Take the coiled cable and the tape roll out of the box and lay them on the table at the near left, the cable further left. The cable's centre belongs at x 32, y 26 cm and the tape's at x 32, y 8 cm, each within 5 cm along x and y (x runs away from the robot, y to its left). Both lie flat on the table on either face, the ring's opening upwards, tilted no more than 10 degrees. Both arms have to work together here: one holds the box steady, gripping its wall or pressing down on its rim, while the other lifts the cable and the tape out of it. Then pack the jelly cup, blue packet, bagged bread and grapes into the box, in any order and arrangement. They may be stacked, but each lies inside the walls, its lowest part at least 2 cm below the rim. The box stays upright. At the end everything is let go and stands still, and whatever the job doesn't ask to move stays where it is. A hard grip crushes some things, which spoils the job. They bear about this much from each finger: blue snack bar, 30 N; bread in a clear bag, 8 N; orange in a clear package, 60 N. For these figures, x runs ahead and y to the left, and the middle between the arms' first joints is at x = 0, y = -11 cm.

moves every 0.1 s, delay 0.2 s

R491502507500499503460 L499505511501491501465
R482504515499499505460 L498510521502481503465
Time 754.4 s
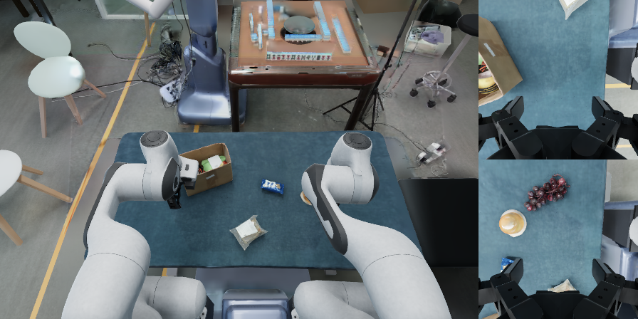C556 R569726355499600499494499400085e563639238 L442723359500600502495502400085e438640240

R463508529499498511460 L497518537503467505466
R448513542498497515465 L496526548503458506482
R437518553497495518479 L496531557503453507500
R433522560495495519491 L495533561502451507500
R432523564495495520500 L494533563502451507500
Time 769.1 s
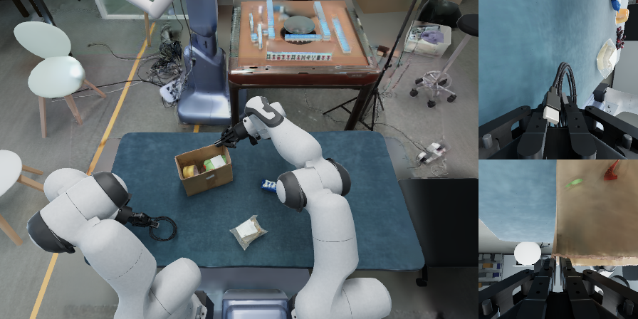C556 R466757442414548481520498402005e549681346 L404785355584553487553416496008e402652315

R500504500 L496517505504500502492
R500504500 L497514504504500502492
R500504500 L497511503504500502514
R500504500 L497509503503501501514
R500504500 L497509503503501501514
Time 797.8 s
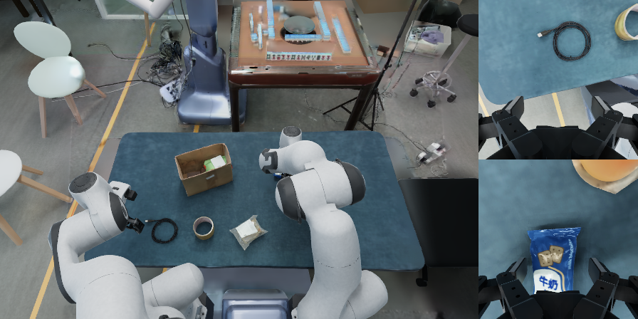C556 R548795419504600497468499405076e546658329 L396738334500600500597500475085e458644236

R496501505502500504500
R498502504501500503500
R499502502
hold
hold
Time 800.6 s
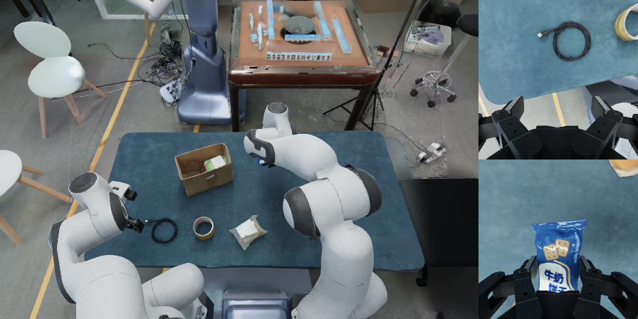C556 R523761421497600500524501403050e547646316 L396738334500600500597500475085e458644236

R440466494503454502500
R436476494504454504500
R430487494504454507500
R425495495503454509500
R420501498503454511500
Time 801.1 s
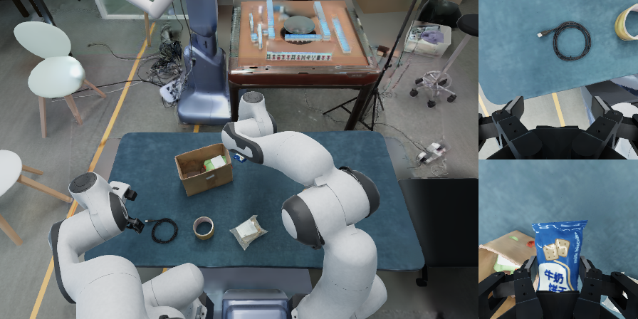C556 R496746418492600502576507435050e545645313 L396738334500600500597500475085e458644236

R418505501503455512500
R418506504503456513500
R419505505503456513500
R427503507502461512500
R435501506501465511500
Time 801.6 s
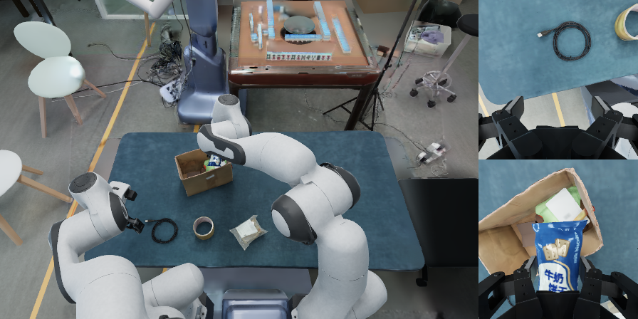C556 R464746414478598497597522491050e539651318 L396738334500600500597500475085e458644236

R452498507500473509500
R464496507500480507500
R481495507499488505500
R493493506499494503500
R500493505499497501500
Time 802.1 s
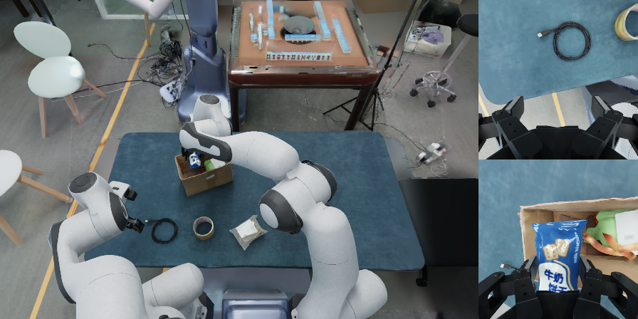C556 R442749414470595490590532530050e533662327 L396738334500600500597500475085e458644236

R503492503
R503492501
R503493501
R503495501
R502497501
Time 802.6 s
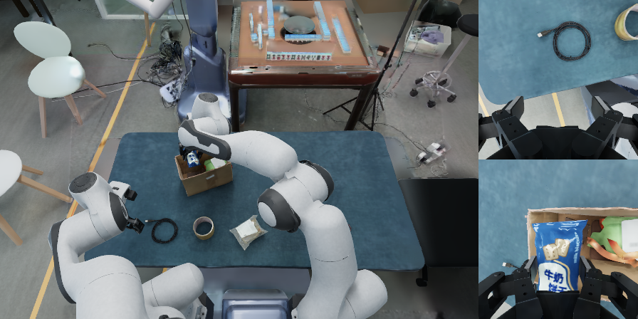C556 R441748415469594489588533533050e532664329 L396738334500600500597500475085e458644236

hold
hold
hold
hold
hold
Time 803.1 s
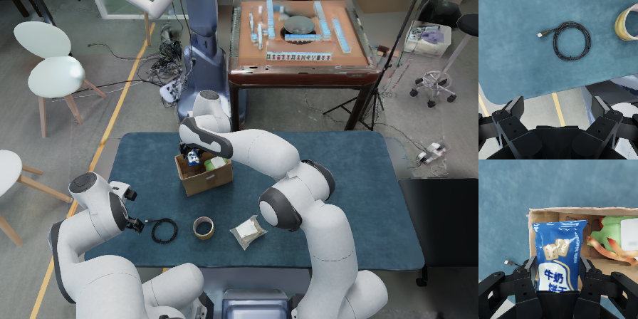C556 R441747416468594488588534533050e533664329 L396738334500600500597500475085e458644236

R501501501
hold
hold
hold
hold
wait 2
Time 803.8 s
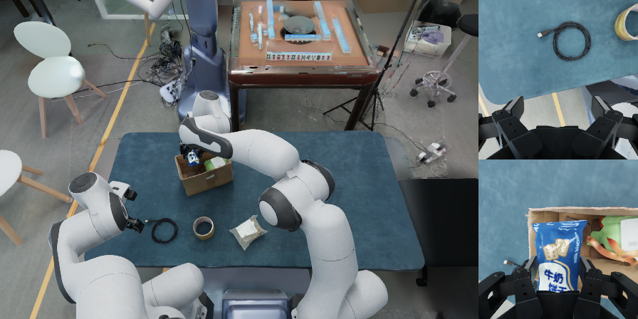C556 R441747415468594488588534533050e533664330 L396738334500600500597500475085e458644236

R499512500
R498523500
R497537500
R496546500
R496551498
R496552497
R496550495
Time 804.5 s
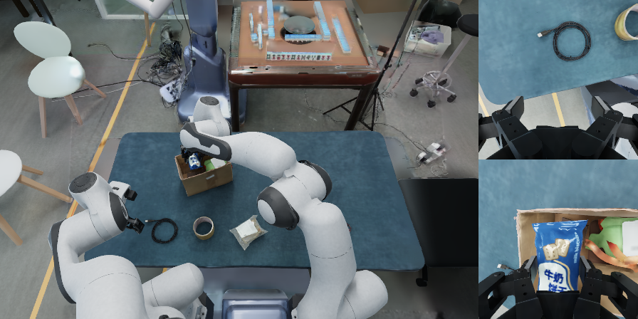C556 R441756416469594487588534532050e532668332 L396738334500600500597500475085e458644236

R496546495
R494541494
R492538494
R492531494
R492525495
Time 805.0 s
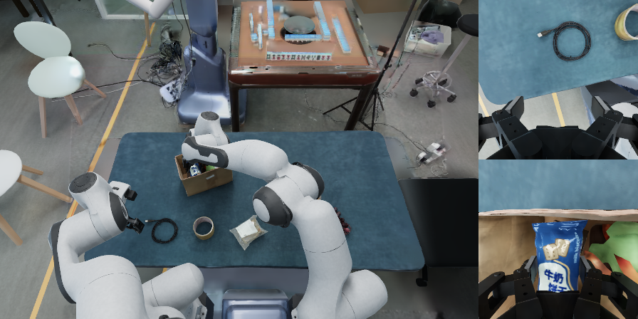C556 R439775415469594487588534532050e529675335 L396738334500600500597500475085e458644236

R493520496
R493517498
R495510500
R496506501
R498502502501500501511
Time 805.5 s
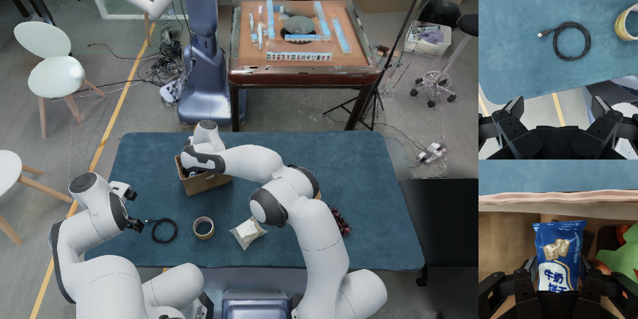C556 R437784413469594487588534533050e527679337 L396738334500600500597500475085e458644236

R498500503501500501511
R498500502501500501511
R499501502
R500501502
R500501502
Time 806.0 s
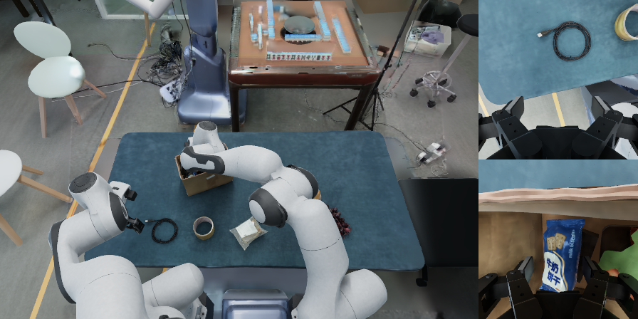C556 R436785413469594487588534533061e527680337 L396738334500600500597500475085e458644236

R500501502
hold
hold
hold
hold
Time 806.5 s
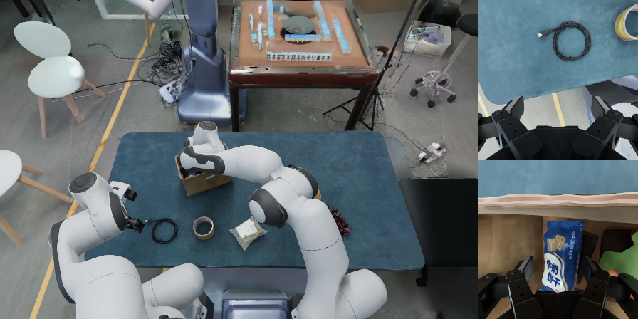C556 R436784414468594488588534533062e527680337 L396738334500600500597500475085e458644236

hold
hold
hold
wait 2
R500498500
R500498500
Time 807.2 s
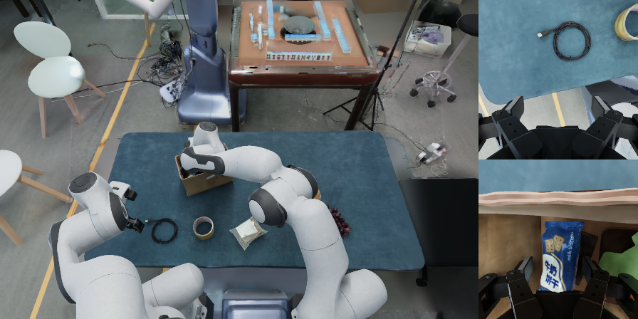C556 R436785414469594488588534533062e527680337 L396738334500600500597500475085e458644236

R500498499
R503488500
R507478502
R510466502
R513457501
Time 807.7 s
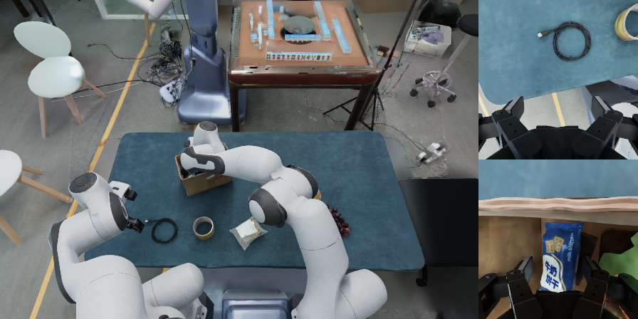C556 R436785414468594488588534533062e527680337 L396738334500600500597500475085e458644236

R512442497
R510431493
R507422491
R506418489
R522433486498501497523
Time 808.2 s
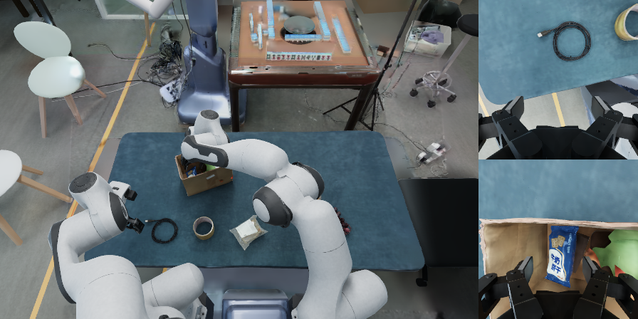C556 R439768418468594490588534534062e530673334 L396738334500600500597500475085e458644236

R538450484499502494523
R562475481500502490523
R583494477501503486511
R597504474503502483500
R603506471504501482500
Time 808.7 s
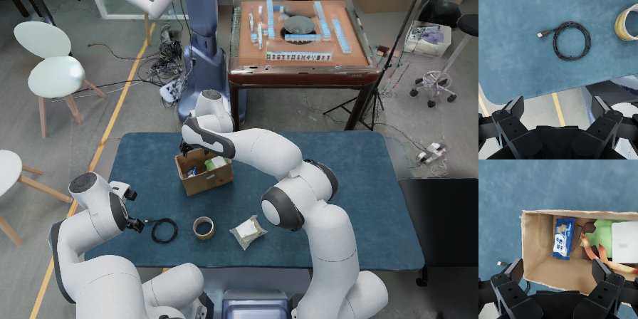C556 R447746417471595491589530535084e535661328 L396738334500600500597500475085e458644236

R603505470506501483500
R602504470507500484500
R600506470507500485500
R599509470506500485500
R596515471505500489500
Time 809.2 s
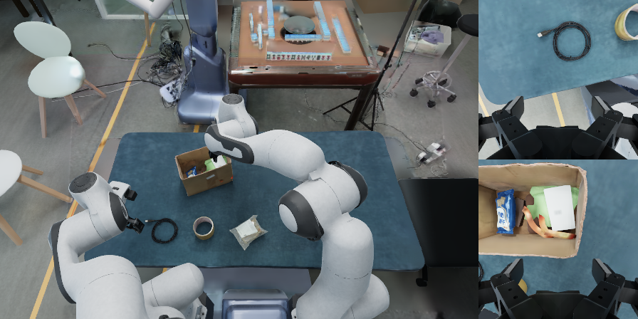C556 R481749413489599495593512534085e545648318 L396738334500600500597500475085e458644236

R594520471503500493500
R593525472502500496500
R592529473502500497500
R590530474
R587531473
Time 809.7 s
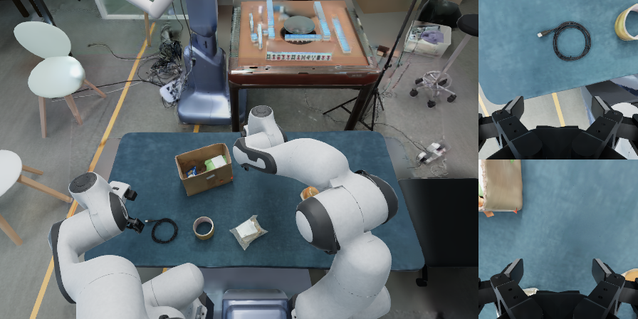C556 R515756407499600498594502534085e553641308 L396738334500600500597500475085e458644236

R584530473
R582529473
R580528474
R579528474
R570525476
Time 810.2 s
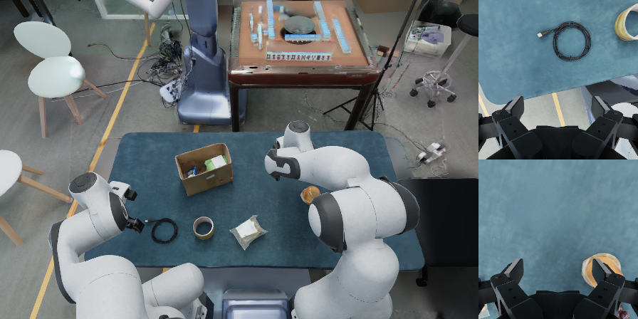C556 R548769402500600499594500534085e560639306 L396738334500600500597500475085e458644236

R561523478
R543519483
R530516487
R514512490
R504509492
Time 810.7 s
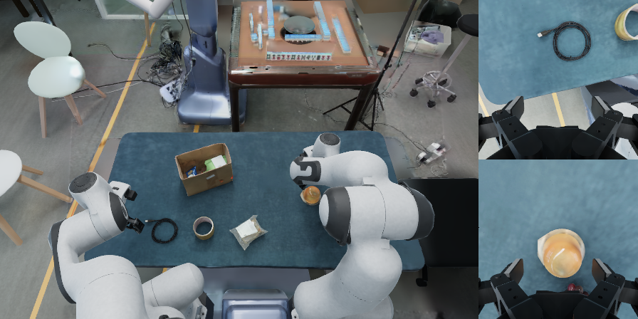C556 R574777396501600500594499535085e566639306 L396738334500600500597500475085e458644236

R498506493
R497505493
R497504493
R497504493
R497504493
R497503495
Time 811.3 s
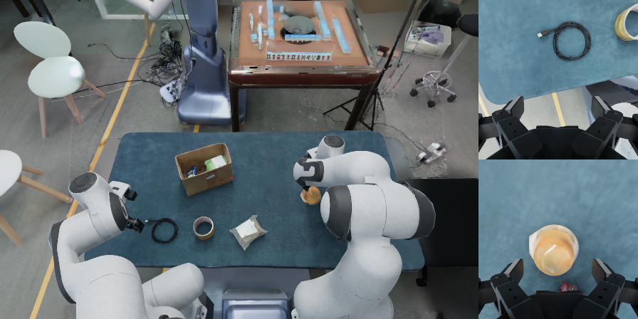C556 R577779395501600500594499535085e567639307 L396738334500600500597500475085e458644236

R498501497
R498499499
R498498500
R499498500
R499498500
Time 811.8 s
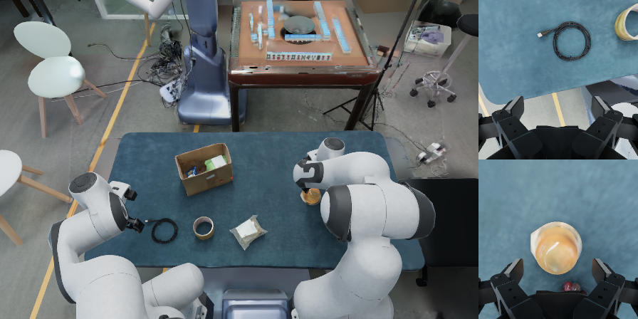C556 R576780393501600500594499534085e567639307 L396738334500600500597500475085e458644236

R500498500
R500498500
R500498500
R500498500
R500498500
R500498500
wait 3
R500508499
R499517499
R499524499
R499530500
R500534502
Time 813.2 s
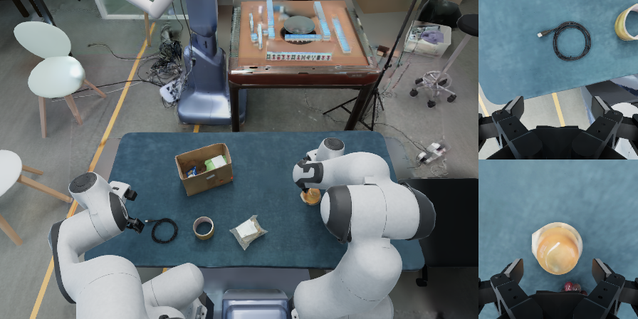C556 R576780393501600500594499534085e567640307 L396738334500600500597500475085e458644236

R501536503
R501534504
R501532504
R501524505
R501516506
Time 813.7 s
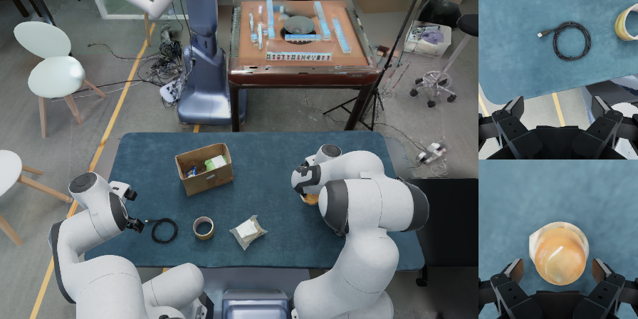C556 R576789392501600500594499534085e567642312 L396738334500600500597500475085e458644236

R501511507
R501508507
R501507508
R501507507
R501507507
R501507506
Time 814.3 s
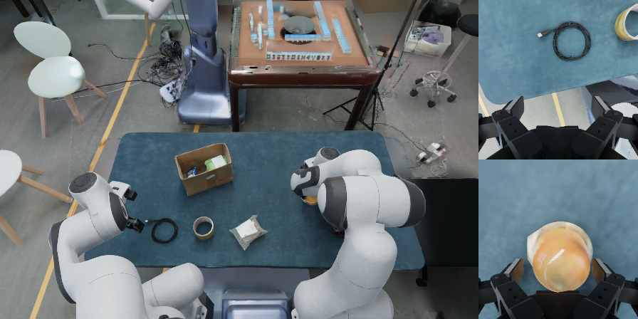C556 R575792392501600500594499534085e568644315 L396738334500600500597500475085e458644236

R501506504
R501503502
hold
hold
R500497499
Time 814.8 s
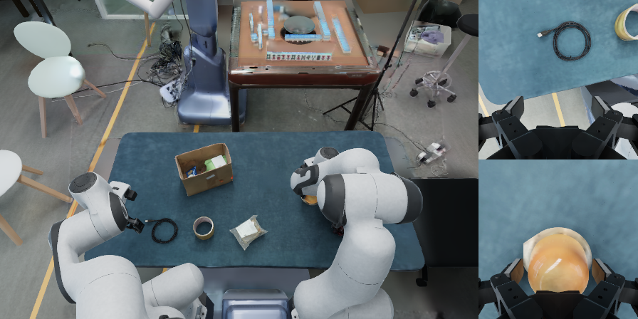C556 R576794394501600500594500534085e568646318 L396738334500600500597500475085e458644236

R500497499
R500497498
R500497498
R500497498
R500497498
R500497498
R500497498
R500497498500500500460
R500498498500500500460
R500499497499500500460
R500499497499500500460
